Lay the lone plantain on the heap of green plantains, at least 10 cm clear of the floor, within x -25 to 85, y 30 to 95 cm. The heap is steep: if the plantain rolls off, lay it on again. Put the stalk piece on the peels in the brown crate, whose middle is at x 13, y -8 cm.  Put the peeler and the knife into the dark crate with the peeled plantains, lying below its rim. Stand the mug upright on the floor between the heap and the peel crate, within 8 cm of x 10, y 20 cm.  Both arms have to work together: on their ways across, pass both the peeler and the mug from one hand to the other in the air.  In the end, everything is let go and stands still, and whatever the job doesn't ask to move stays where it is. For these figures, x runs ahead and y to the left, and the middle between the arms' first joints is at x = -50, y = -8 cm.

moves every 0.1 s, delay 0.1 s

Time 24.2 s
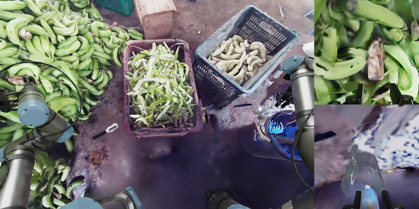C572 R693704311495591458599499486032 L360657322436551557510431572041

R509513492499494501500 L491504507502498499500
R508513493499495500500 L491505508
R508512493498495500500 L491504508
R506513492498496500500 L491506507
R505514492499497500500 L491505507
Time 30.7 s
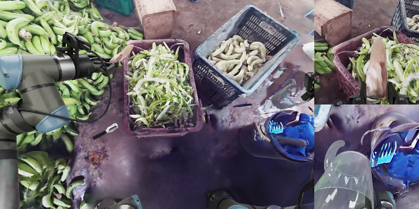C572 R643623293487590458596500471006 L469628334557563553575486436032

L567526502509527503490
L556522499508522502490
L542516498506516501490
L526511499503510500490
L511505500501505500490
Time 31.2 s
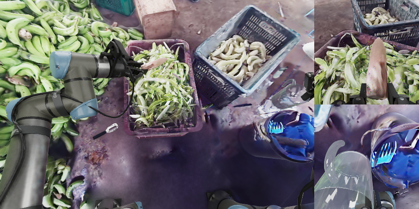C572 R643623293487590458596500471006 L497639334572560536546498411032

L503501500
hold
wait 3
L500504500
L500509501
L500514500
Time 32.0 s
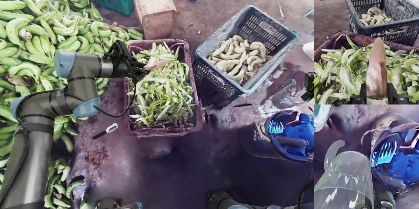C572 R643623293487590458596500471006 L498640334572560535544498410032

L500514500
L500514500
L500514500
L500512500
L500509500
